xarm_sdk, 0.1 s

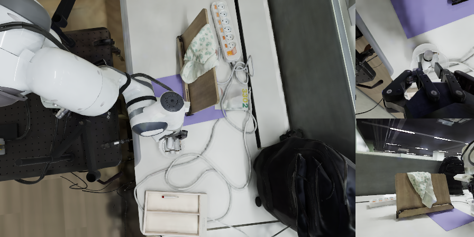R 406 -276 109, -8 -27 -96, 96 -29 0, 36. Camera 435 -314 1084, 1 12 -99, 99 -12 0
arm.set_servo_cartesian([406.0, -276.0, 108.9, -179.9, 16.3, 73.5])
arm.set_gripper_position(346)

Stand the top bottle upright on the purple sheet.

arm.set_servo_cartesian([409.0, -282.7, 89.7, -180.2, 17.2, 73.2])
